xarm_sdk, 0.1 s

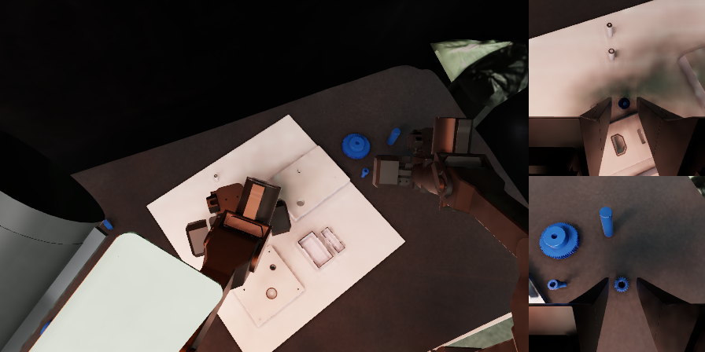R 367 -411 49, 48 -21 -85, -40 -92 0, 32. L 401 -37 32, 53 -5 -85, -9 -100 0, 29. Camera 151 -6 778, 39 -14 -91, -36 -93 -1
right.set_servo_cartesian([367.2, -411.2, 49.4, -179.9, -31.7, -23.7])
right.set_gripper_position(314)
left.set_servo_cartesian([400.7, -37.1, 31.7, 179.8, -31.8, -4.9])
left.set_gripper_position(287)

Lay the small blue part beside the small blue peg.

right.set_servo_cartesian([367.4, -411.0, 49.3, -179.9, -31.7, -23.7])
left.set_servo_cartesian([400.7, -36.9, 25.9, 179.8, -31.8, -5.0])
